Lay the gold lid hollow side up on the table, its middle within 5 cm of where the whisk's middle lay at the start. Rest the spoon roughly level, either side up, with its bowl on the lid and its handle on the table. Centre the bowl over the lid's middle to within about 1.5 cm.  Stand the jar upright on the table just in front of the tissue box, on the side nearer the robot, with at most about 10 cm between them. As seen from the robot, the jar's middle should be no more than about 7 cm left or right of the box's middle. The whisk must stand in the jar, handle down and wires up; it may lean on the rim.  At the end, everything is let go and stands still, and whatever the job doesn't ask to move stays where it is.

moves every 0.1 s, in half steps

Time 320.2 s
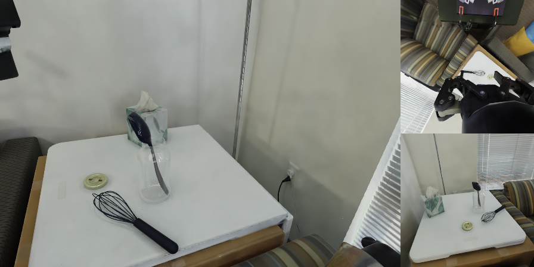C526 R446520314504600503413502549088e377428216

R510512524499512505500
R519524552498526508500
R522526561497528511500
R531530579498534513500
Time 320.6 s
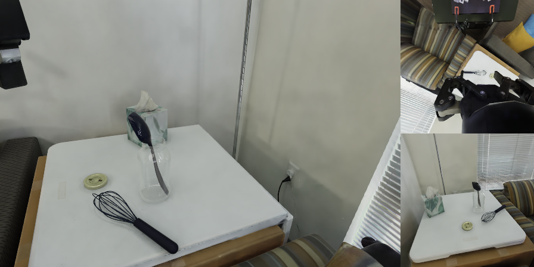C526 R447523317501600502418500557088e380427220

R535534593497538514500
R532528586497534511500
R534530592497536514500
R536532595497540514500
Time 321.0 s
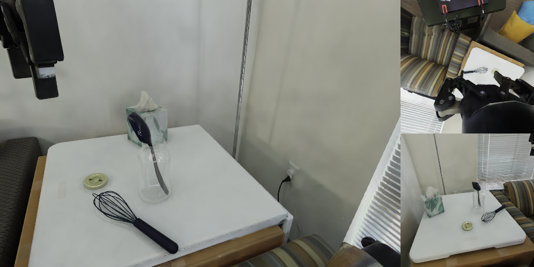C526 R450527326496600500428497569088e387426231

R534526585498534513500
R536528588497536514500
R536530592497540514500
R532526581497536514500
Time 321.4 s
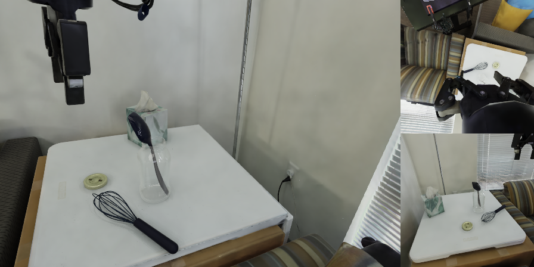C526 R455533338490599501443494582088e395428245

R532528586497536514500
R531530588496538516500
R528524579495534515500
R529526580496536516500
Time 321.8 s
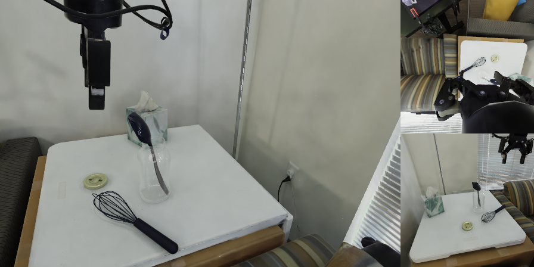C526 R459538349485599502459492591088e402432256

R530526587494538517500
R526522575496534516500
R529524580494536517500
R529528585495540519500
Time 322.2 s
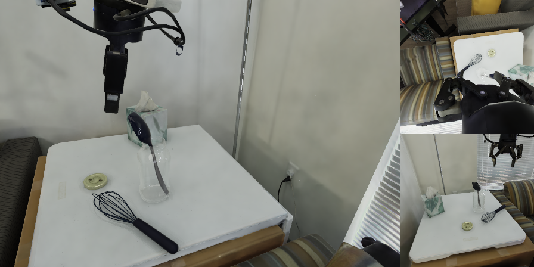C526 R462542359479598504476491597088e408437265

R527522577496534516500
R529524580496536516500
R532526586495538519500
R527520577496534516500
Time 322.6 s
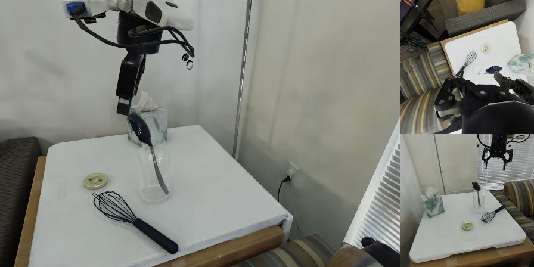C526 R466547369474596507494492599088e414444274

R531524579496534516500
R528524579496534516500
R526522575496534516500
R520514558497524514500
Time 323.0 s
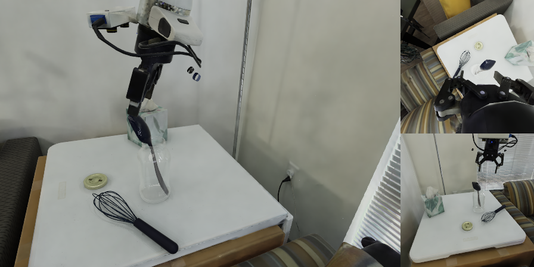C526 R469552379470595510511493599088e419452281

R518510550498520513500
R517506544497518511500
R516502542497518511500
R513502537499516510500
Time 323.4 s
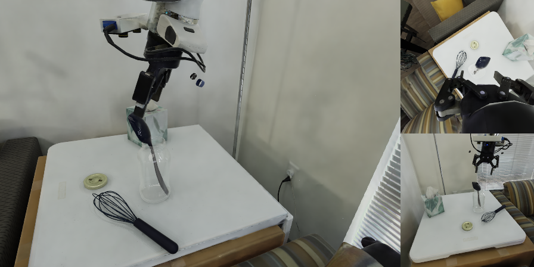C526 R472554384468594511519495598088e422458285

R510502533499514510500
R508500530499512510500
R507500528499512510500
R506498526499512510500
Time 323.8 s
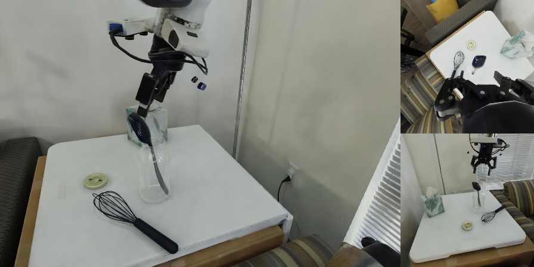C526 R473555388467594513525495597088e423461287

R505498525498510508500
R505496520500508507500
R502494515500506507500
R500492512500504507500
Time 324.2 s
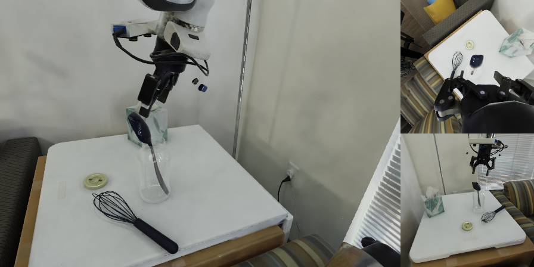C526 R474556389467593513527496596088e424464288

R500490507500504507500
R500490507499502505500
R499490505500502504500
R499494505
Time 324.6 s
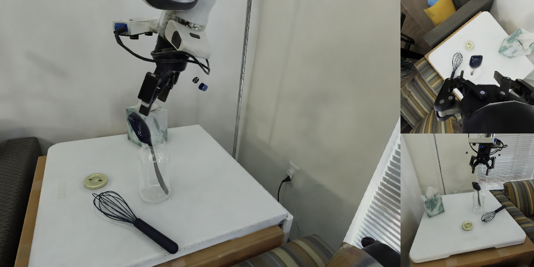C526 R474555390466593514528496596088e425464288

R499496503
hold
hold
hold
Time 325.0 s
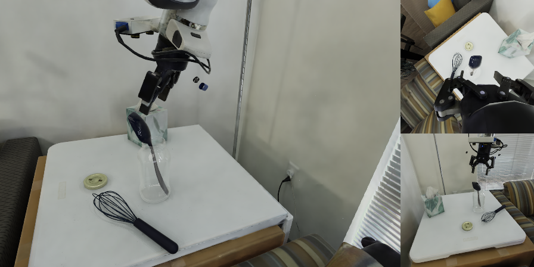C526 R474555390465593514528497596088e426465289

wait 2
R486524504505500516500
R475548508509498532500
R469564511513498541500
R477568512515496540500
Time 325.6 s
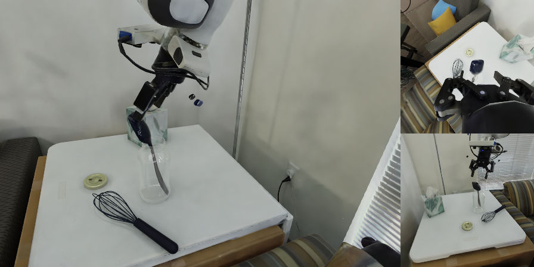C526 R469561391452586517530499595088e429470289

R482560513514494536500
R488536512512494523500
R489526513511494519500
R488518514511494514500
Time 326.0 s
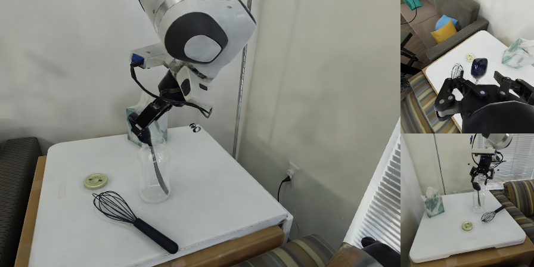C526 R467568391440577520530499595088e435479289

R487516513511494514500
R490518511510494513500
R491518508507496512500
R492518507507496512500
